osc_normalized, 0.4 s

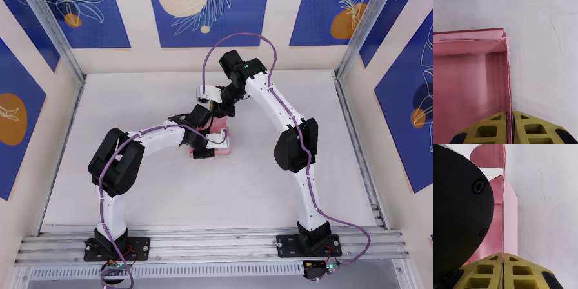R 410 -4 171, 1 54 -84, 100 5 4, 1. L 335 1 35, 13 -43 -89, -99 -3 -13, 6. Camera -179 -11 955, 51 -1 -86, -2 -100 0

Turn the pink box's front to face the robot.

[0.000, 0.000, 0.000, 0.000, 0.000, 0.000, 1.00, 0.000, 0.000, 0.000, 0.000, 0.000, 0.000, 0.93]
